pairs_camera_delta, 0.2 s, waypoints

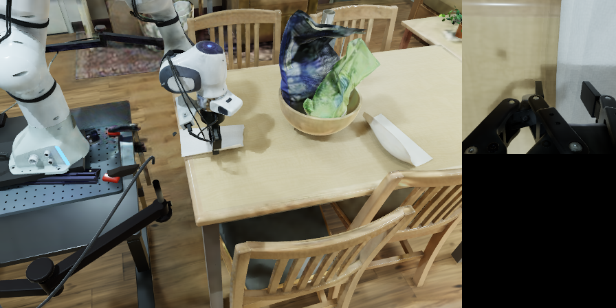R -53 -24 1145, 0 72 69, -20 -68 71, 46. Camera 835, 0 -71 -71

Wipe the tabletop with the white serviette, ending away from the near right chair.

position x=+8 y=+7 z=+13 rotation rx=+1.1 ry=-0.4 rz=-0.1 grip=-43
